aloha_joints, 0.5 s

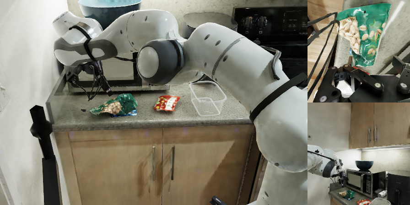R joints 14 73 18 -31 -40 92 123, 750 165 108, -2 -41 -91, 100 -8 1, 88. Camera -245 430 651, 78 -37 -51, -43 -90 0
[0.252, 1.281, 0.310, -0.544, -0.696, 1.606, 2.142, 1.00]

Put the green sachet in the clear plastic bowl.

[0.281, 1.324, 0.256, -0.461, -0.637, 1.576, 2.125, 1.00]
